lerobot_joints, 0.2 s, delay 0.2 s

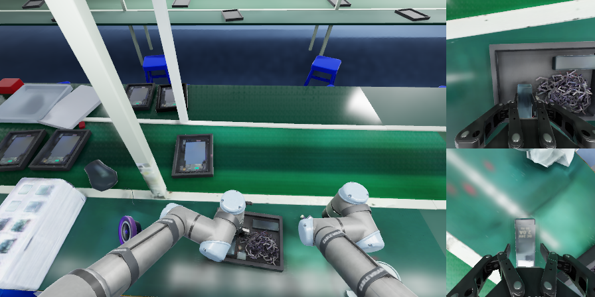R joints -85 -93 -132 -45 90 143, 405 -383 48, 0 0 -100, -65 76 0, 72. L joints -111 -96 -126 -48 90 -15, 357 -7 62, 0 0 -100, -13 -99 0, 34. Camera 64 0 965, 64 4 -76, 4 -100 -2
{"right_j1.pos": -85.3, "right_j2.pos": -92.9, "right_j3.pos": -132.4, "right_j4.pos": -44.8, "right_j5.pos": 90.0, "right_j6.pos": 143.5, "right_grip.pos": 83, "left_j1.pos": -111.4, "left_j2.pos": -96.4, "left_j3.pos": -125.9, "left_j4.pos": -47.8, "left_j5.pos": 89.7, "left_j6.pos": -14.7, "left_grip.pos": 38}

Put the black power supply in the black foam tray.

{"right_j1.pos": -85.0, "right_j2.pos": -95.4, "right_j3.pos": -133.8, "right_j4.pos": -40.9, "right_j5.pos": 90.0, "right_j6.pos": 142.8, "right_grip.pos": 81, "left_j1.pos": -111.8, "left_j2.pos": -99.7, "left_j3.pos": -126.9, "left_j4.pos": -43.6, "left_j5.pos": 89.7, "left_j6.pos": -15.1, "left_grip.pos": 0}
